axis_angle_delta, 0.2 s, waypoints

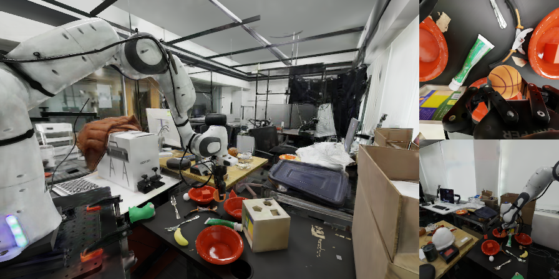R 644 38 113, 1 -2 -100, 40 92 -1, 53. Camera 169 -561 548, 56 81 -20, 82 -57 0

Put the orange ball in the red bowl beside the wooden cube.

position: 7.2 -3.8 -0.3; rotation: 0.32 0.31 -0.89 3.2; gripper: 1.2
